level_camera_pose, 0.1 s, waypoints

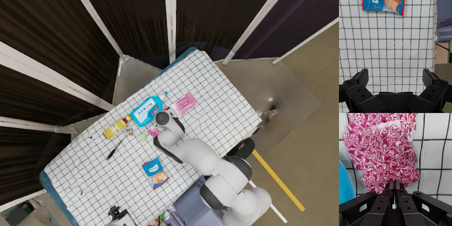R -39 1327 73, 0 100 -1, 61 0 -80, 1. L -227 1042 -401, -1 100 0, 58 0 -82, 85. Camera 1351, 0 99 10, 100 0 0
R490832268500600499561500420001 L443760150499600500558500418085

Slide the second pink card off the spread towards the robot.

R495834257500600500562500422000
